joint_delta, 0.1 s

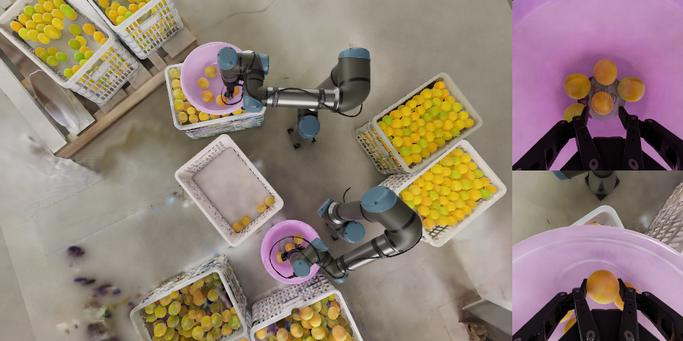R joints -114 -78 -99 -91 89 -164, 319 -593 348, 0 0 -100, 64 77 0, 61. L joints -65 -77 -142 -52 89 -66, 336 307 79, 0 0 -100, 100 0 0, 62. Camera 403 -102 1473, -4 -7 -100, -93 37 1

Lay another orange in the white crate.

R503501504499500503461 L501500500499500500499
